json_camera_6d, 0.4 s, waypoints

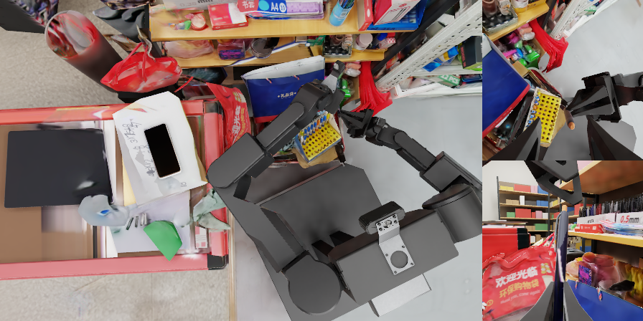R 339 -158 1207, -88 -39 -28, 39 -92 8, 8. L 289 -199 1108, 58 -17 80, 73 54 -42, 39. Camera 1654, 0 -8 -100
{"right": {"position": [0.339, -0.158, 1.207], "rotation": [0.289, 0.039, -0.957, 0.386, -0.919, 0.079], "gripper": 0.008}, "left": {"position": [0.289, -0.199, 1.108], "rotation": [0.364, -0.823, -0.435, 0.730, 0.543, -0.416], "gripper": 0.039}}

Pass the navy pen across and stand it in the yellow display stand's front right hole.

{"right": {"position": [0.338, -0.159, 1.206], "rotation": [0.292, 0.037, -0.956, 0.389, -0.918, 0.083], "gripper": 0.002}, "left": {"position": [0.307, -0.182, 1.144], "rotation": [0.378, -0.817, -0.436, 0.724, 0.554, -0.410], "gripper": 0.036}}
